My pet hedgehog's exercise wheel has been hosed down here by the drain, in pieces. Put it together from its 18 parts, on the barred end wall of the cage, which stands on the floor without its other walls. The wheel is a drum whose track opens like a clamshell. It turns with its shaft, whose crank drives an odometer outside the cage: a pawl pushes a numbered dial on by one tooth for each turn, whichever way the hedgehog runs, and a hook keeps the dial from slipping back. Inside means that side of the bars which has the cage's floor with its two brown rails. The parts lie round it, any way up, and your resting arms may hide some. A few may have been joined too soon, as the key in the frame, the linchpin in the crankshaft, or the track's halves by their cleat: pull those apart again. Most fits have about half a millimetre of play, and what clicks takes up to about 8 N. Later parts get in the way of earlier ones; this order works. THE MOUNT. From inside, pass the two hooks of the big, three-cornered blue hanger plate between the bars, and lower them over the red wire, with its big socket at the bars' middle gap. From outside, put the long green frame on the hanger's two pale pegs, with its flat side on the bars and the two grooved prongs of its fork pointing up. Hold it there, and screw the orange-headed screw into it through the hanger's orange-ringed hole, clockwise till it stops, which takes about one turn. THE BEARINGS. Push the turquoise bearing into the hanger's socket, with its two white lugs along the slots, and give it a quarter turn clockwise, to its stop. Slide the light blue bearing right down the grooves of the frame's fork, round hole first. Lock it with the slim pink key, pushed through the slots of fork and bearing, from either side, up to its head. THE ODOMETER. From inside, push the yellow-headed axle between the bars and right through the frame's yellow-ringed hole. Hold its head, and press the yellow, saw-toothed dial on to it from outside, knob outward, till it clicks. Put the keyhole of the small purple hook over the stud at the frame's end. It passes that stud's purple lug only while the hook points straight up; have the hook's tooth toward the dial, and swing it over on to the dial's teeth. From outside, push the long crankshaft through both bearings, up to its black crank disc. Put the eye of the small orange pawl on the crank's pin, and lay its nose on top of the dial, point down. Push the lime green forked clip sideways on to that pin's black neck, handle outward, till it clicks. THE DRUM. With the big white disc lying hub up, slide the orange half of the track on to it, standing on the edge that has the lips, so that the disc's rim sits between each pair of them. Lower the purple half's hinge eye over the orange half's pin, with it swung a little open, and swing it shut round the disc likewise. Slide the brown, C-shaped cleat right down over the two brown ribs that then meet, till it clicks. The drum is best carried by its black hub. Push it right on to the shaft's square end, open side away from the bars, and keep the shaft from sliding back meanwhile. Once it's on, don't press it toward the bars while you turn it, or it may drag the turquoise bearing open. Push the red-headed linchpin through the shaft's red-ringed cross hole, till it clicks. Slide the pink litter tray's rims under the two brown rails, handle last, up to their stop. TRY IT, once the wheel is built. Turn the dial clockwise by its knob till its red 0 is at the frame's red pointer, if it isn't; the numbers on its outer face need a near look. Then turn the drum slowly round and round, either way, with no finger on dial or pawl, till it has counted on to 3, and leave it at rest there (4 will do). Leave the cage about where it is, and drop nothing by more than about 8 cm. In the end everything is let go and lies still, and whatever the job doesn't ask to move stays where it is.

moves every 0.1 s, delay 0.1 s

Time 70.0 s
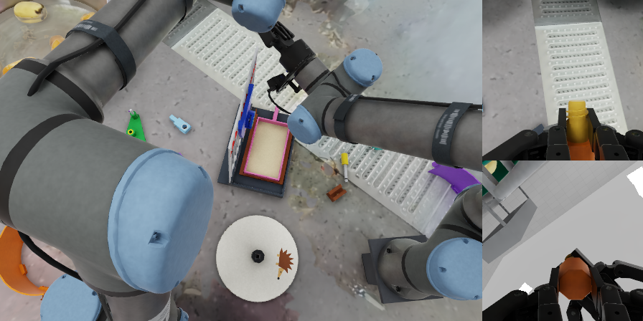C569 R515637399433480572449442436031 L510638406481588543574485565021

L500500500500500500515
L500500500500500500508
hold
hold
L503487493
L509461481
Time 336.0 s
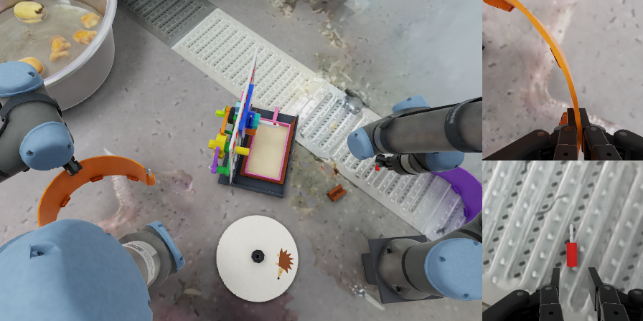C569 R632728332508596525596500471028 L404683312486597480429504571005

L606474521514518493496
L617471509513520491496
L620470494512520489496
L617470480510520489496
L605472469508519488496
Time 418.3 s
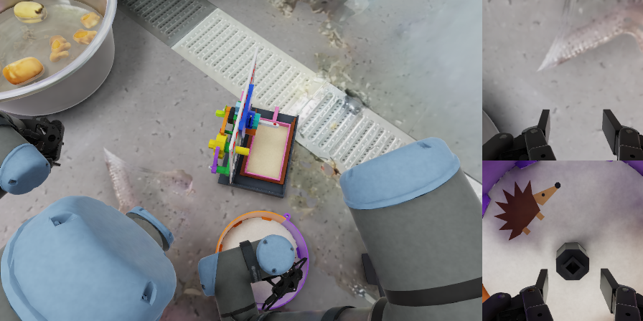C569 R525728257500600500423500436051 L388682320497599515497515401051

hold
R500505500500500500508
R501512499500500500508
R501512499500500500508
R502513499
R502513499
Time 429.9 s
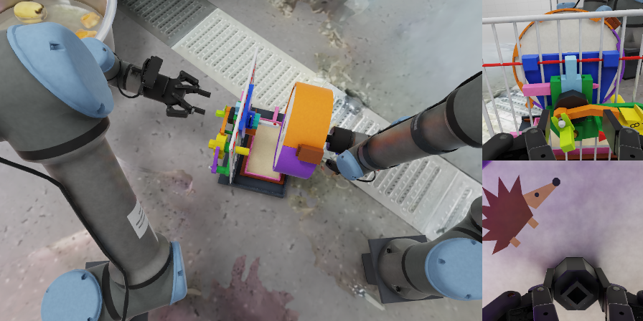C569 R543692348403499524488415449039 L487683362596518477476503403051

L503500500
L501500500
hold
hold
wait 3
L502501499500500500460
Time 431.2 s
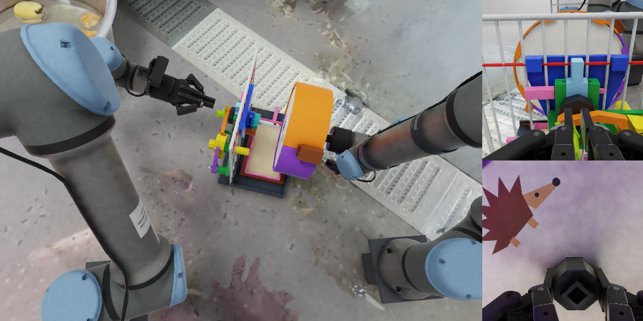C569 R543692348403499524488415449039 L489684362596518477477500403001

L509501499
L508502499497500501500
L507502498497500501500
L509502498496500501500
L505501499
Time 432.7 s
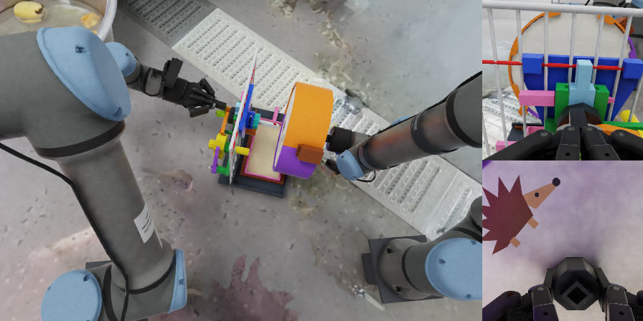C569 R543692348403499524488415449039 L497686360595518476476494403001

L502500499
L502500499
L502500499
L503500499
L503500499
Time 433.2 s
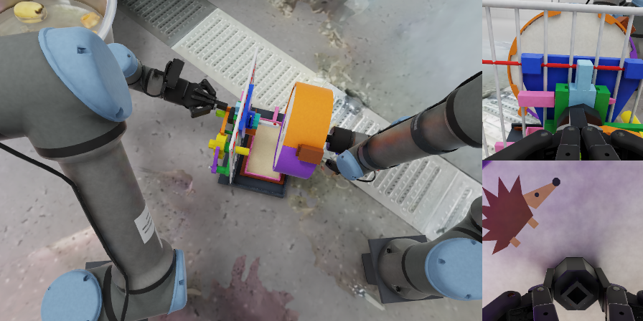C569 R543692348403499524488415449039 L498686360595518476477494403001

L503500498
L503500498
L503500499
L503499499
L502499499
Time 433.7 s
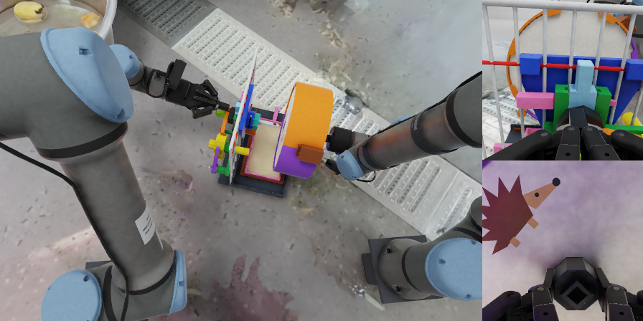C569 R543692348403499524488415449039 L499686360595518476476494403001

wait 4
L501500500
L502500500
L502500500
L502501499
L503501499
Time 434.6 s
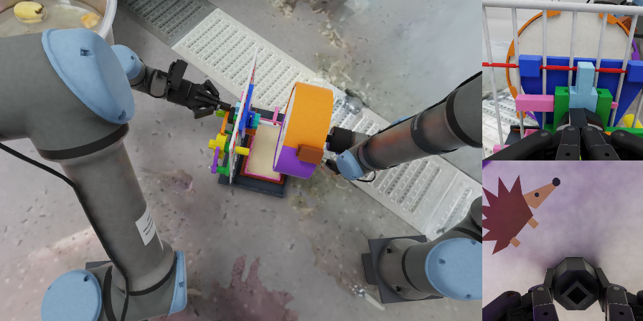C569 R543692348403499524488415449039 L500686360595518476477494403001

L503500499
L502500500
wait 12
R499500500499499501490
R498500500498499501490
R497500500497499501490
R498501500
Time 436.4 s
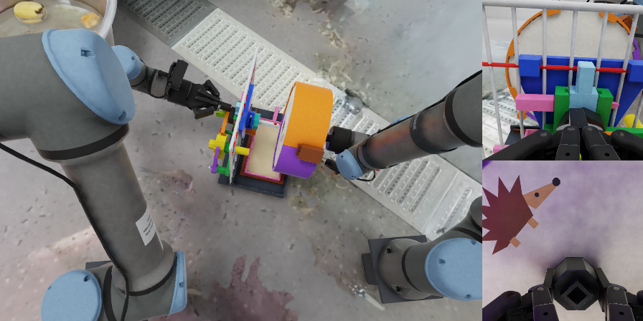C569 R543692347403499523489414450039 L500686360595518476477494403001

R497500501497500500490
R497500501
R497500501497500500490
R497500501498500500490
R497500501497500501490
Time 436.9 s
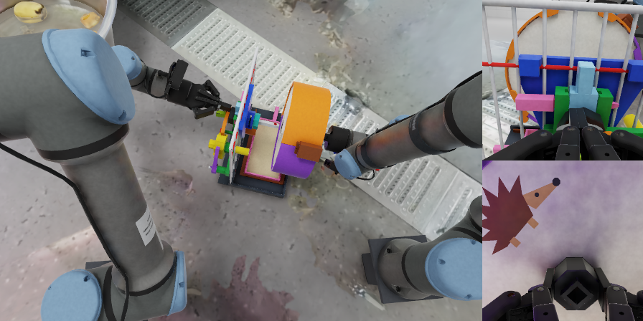C569 R542692348403500522490412454039 L500686360595518476477494403001

R497500501497500501490
R498500500
R498501500497499500490
hold
hold
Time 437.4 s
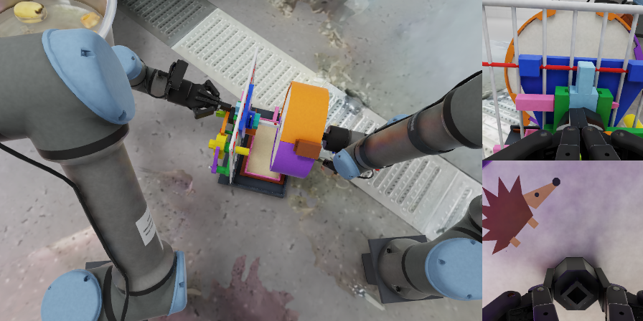C569 R540692348402500521491410457039 L500686360595518476477494403001

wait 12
R498500500
R497500501
R496500501
R496500501
R496500500
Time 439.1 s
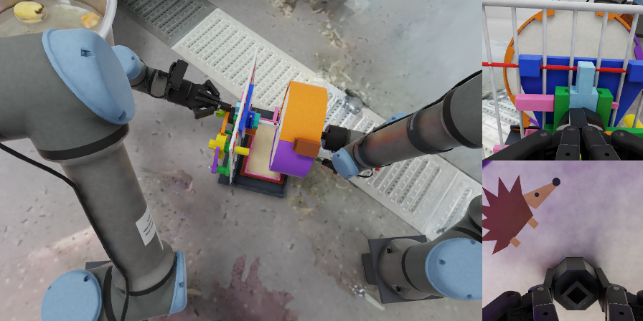C569 R540692348402500522491410457039 L500686360595518476477494403001

R495500501
R495500501
R495500501
R496500501
R496500501
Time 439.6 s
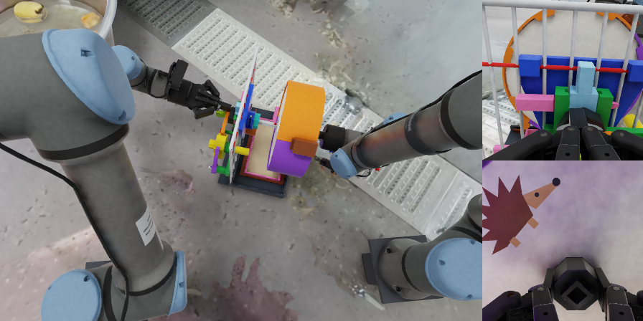C569 R538692348402500522491410458039 L500686360595518476477494403001

R492500502
R489500503
R486500503
R488500503
R490500502
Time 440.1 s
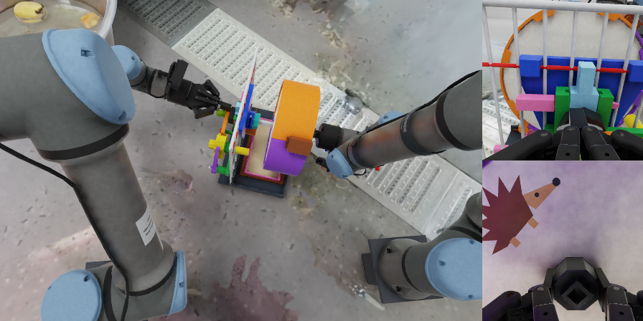C569 R534692349402500522491410458039 L500686360595518476477494403001

R491499502
R491500501
R491500502
R494500501
R494499501
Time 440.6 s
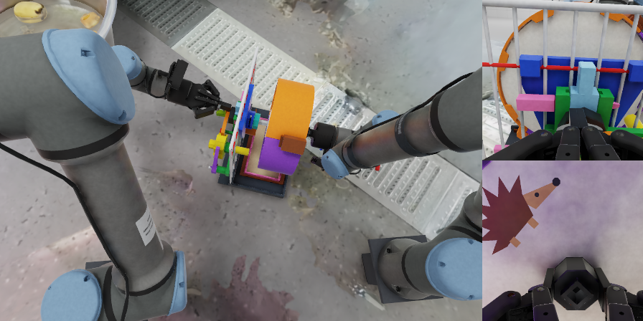C569 R531692350402500522491410458039 L500686360595518476477494403001

R494499501
R493499501
R493499501
R494499501
R494500501
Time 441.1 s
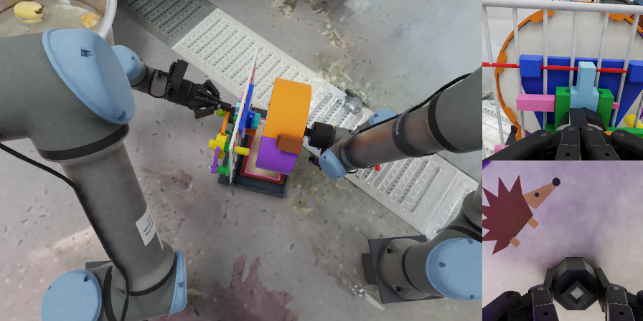C569 R529692351402500522490410458039 L500686360595518476477494403001

R495499501
R495499501
R495499501
R495499501
R495499501
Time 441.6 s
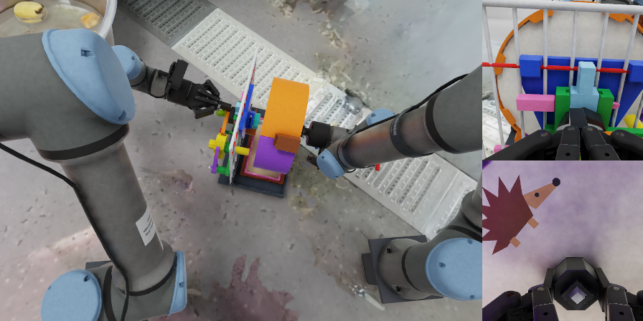C569 R528692351402500522490410458039 L500686360595518476477494403001

R496499501
R496499501
R495499501
R495499501
R496499500
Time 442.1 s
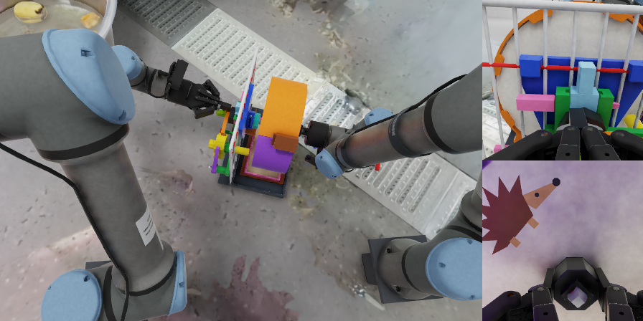C569 R526692351402500522490410458039 L500686360595518476477494403001

R497500500
R496500500
R496499501
R496499501
R496499501
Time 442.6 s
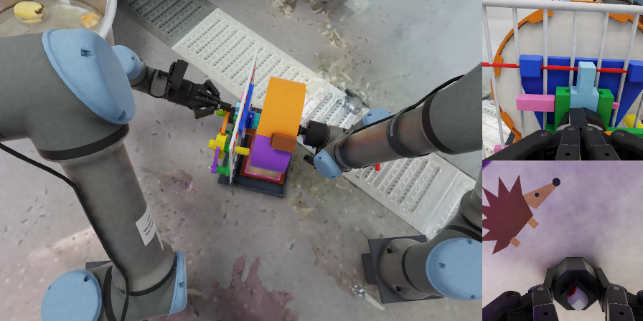C569 R526692351402500522490410458039 L500686360595518476477494403001

R497499500
R498499500
hold
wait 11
R499500500500500500515
R499500500500500500515
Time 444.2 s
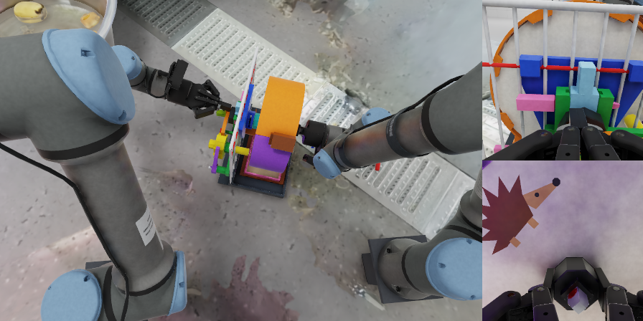C569 R525692351402500522491410458039 L500686360595518476477494403001

R499500500500500500515
R500500500500500500512
hold
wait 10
R515500497
R543500491
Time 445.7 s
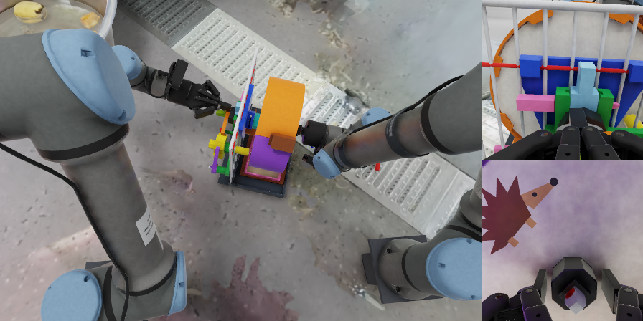C569 R526692351402500522491410458054 L501686360595518476477494403001

R555499487
R537499491
R511499496
hold
hold
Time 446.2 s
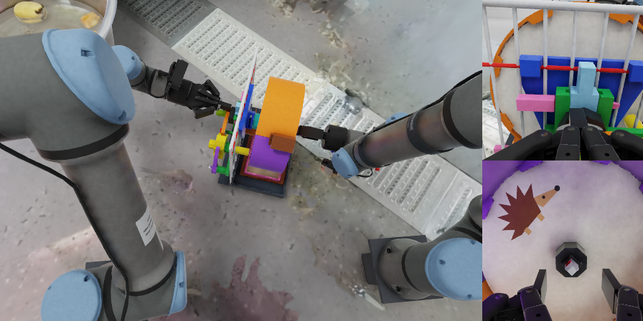C569 R540692348402500522491410458054 L501686360595518476477494403001

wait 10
L483500493502497500500
L452500479506493500500
L438500472508492500500
L459500481506495500500
L487500494
hold
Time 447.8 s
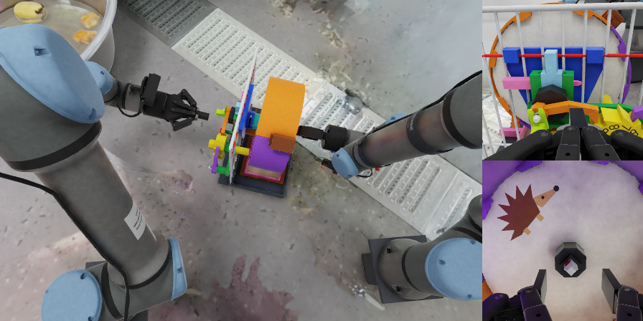C569 R540692348402500522491410458054 L485686352597520485484501401001

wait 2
L486513491500498499500
L460539466500492497500
L443557441501488495500
L453548441501488495500
L478523467501494497500
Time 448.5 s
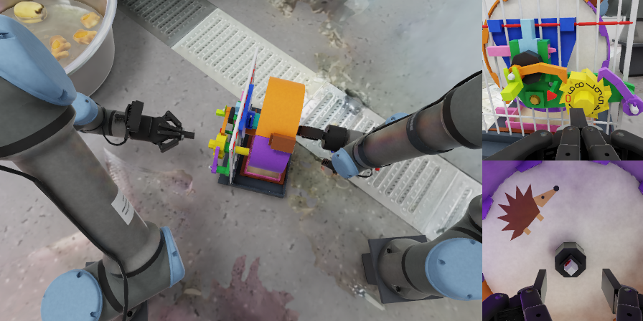C569 R540692348402500522491410458054 L470701336599515496496503400001

L495506490
hold
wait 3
R501501501502501499500
R503503502504502497500
R506505503507503495500
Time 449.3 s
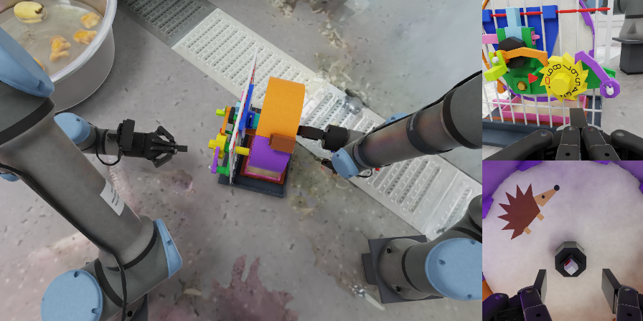C569 R540692349403501523489411456054 L469702334599514498497503400001

R508506504508503493500
R511507505510504491500
R512508505511504490500
R514509505513504488500
R516511504514503487500
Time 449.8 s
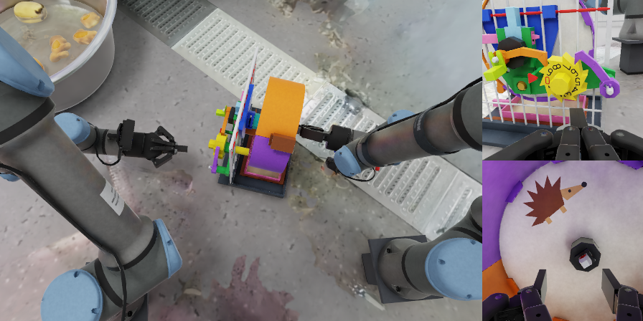C569 R544696350405509529475422443054 L469702334599514498497503400001

R518511504515503485500
R520512503516503484500
R521512502516502482500
R523513501516501481500
R523513500516500480500
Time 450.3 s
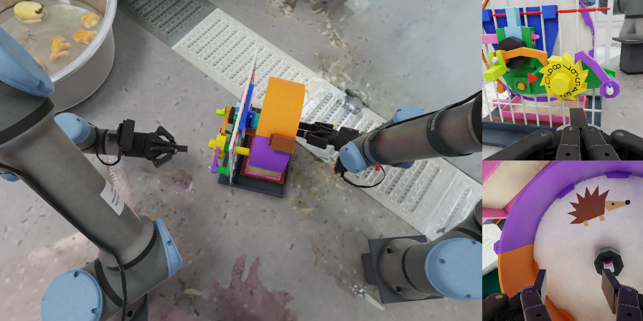C569 R553701351410525536456447428054 L469702334599514498497503400001

R524513499516499480500
R525513496516497479500
R526513494515496479500
R526512493514495479500
R526511492512494480500
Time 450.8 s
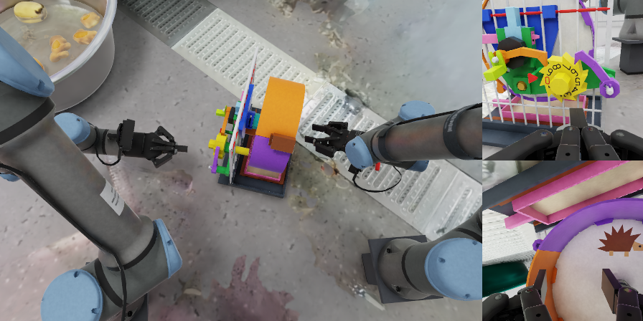C569 R564707350420543541448482416054 L469702334599514498497503400001

R525510492511493481500
R524508492511493482500
R522508491510493483500
R521507491508493484500
R519506491506493486500
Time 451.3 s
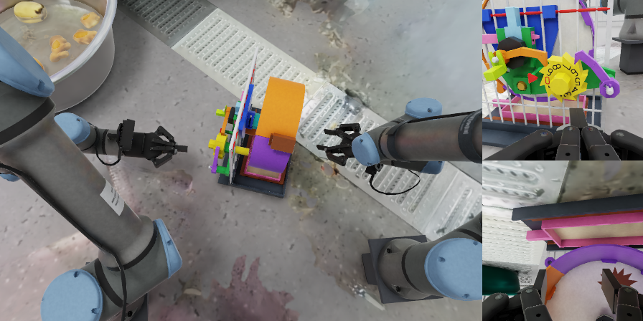C569 R574711346429558541457510410054 L469703334599514498497503400001

R516504492505494488500
R513503494505495491500
R510503495503496493500
R506502496502497496500
R503501498
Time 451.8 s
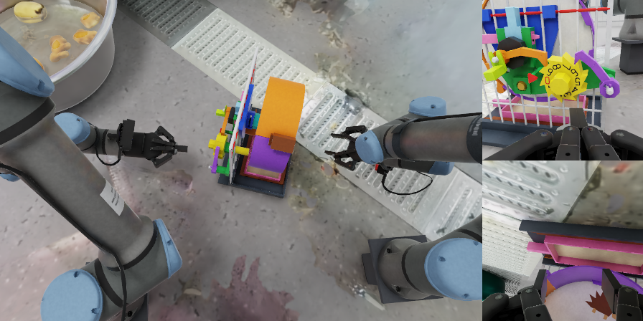C569 R580712344435565539466521408054 L469703334599514498497503400001

hold
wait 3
R501501500
R503502500500499498500
R505504501502498496500
R508507501503496493500
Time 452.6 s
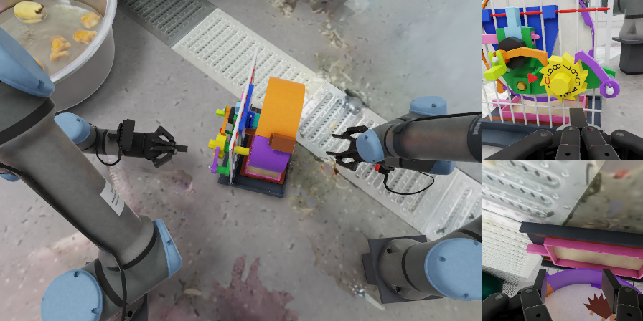C569 R581712344435565539468523408054 L469703334599514498497503400001

R511509502504495491500
R514511502504493488500
R516512503505492487500
R519513502506490485500
R522514501506489484500
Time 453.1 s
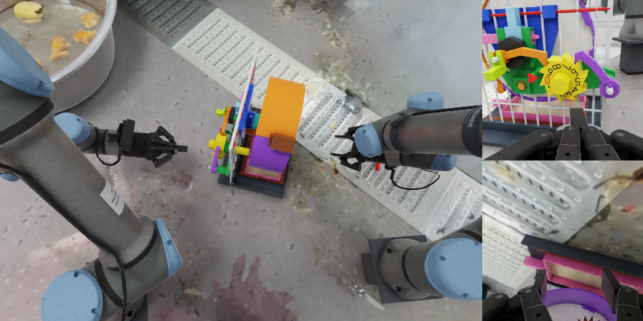C569 R587717345443573538483534408054 L469703334599514498497503400001

R523514501506487482500
R525515500505486482500
R526515499504484481500
R528515497503483481500
R529514497503481480500
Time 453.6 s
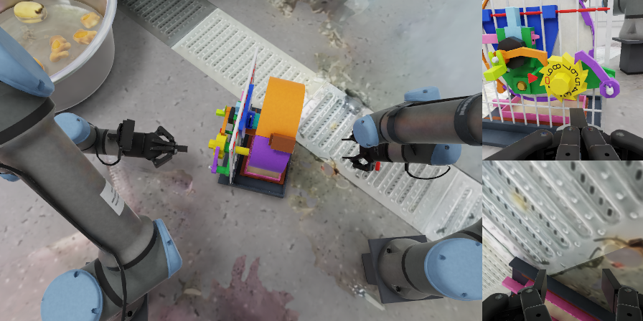C569 R598724344458585532516542411054 L469703334599514498497503400001

R530513496502479481500
R530511495501478481500
R530510494500478482500
R530509492499478482500
R530508492498477484500
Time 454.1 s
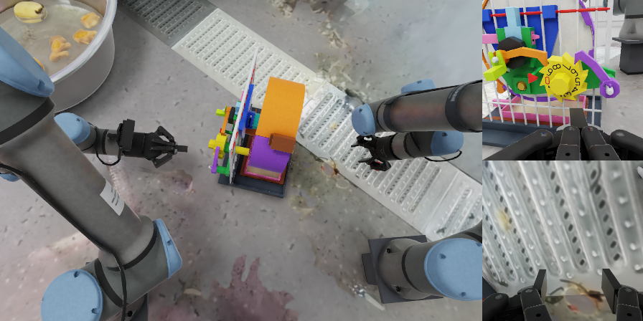C569 R611729342475594523555533424054 L469703334599514498497503400001

R529506491496477485500
R528504492496478486500
R526503491495479487500
R525502492495479489500
R523502492495480491500
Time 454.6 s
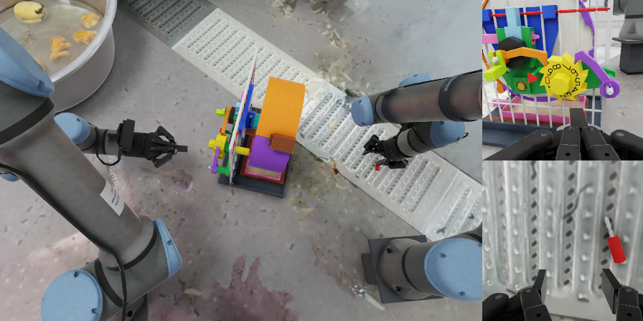C569 R623730339490599510583514446054 L469703334599514498497503400001

R521501493495482492500
R518500493495485493500
R515499495495487494500
R512499495496489495500
R509500497497492497500
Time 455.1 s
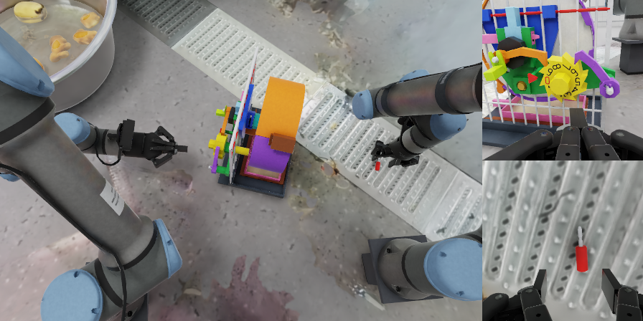C569 R631730336499600501595502467054 L469703334599514498497503400001

R506500498498495498500
R503500499
hold
hold
hold
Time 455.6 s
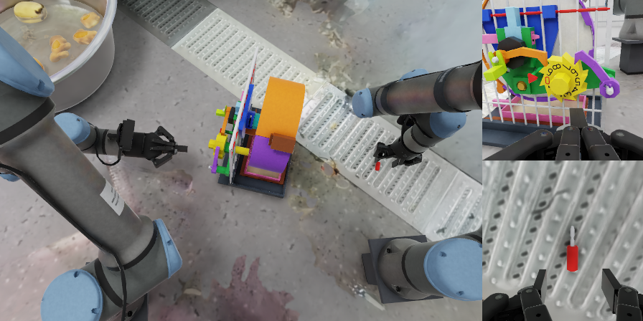C569 R633730335500600500596500472054 L469703334599514498497503400001

hold
R500506500500500500482
R500512500500500500482
R500511500500500500482
R500511499
R500513499
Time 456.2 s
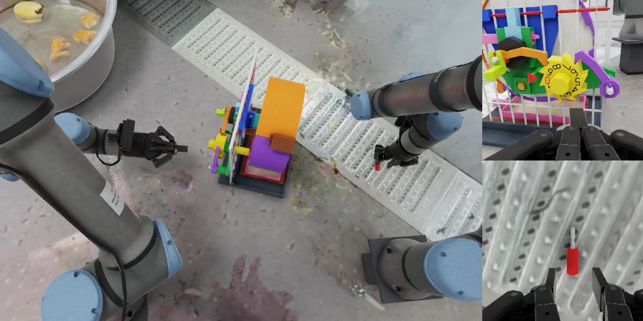C569 R633733335500600500596500472036 L469703334599514498497503400001

R501512499
R501510500
R500509500
R500512501
R500512501
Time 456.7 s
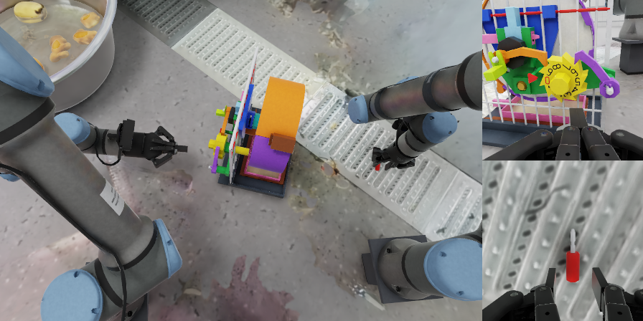C569 R633739335500600500596500472036 L469703334599514498497503400001

R500511501
R500511500
R500508500
R500504500
hold
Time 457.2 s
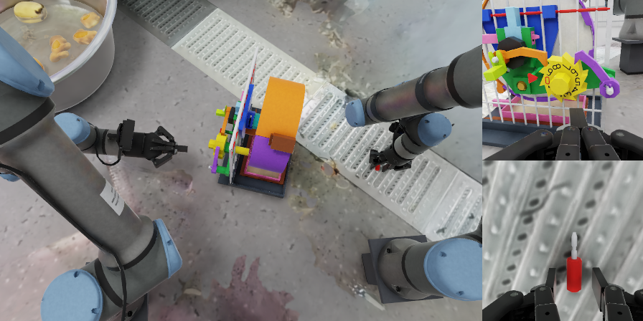C569 R633743335500600500596500472036 L469703334599514498497503400001

R500500501500500500464
R500500501500500500464
R500500501500500500464
R500500500500500500478
R500500500500500500486
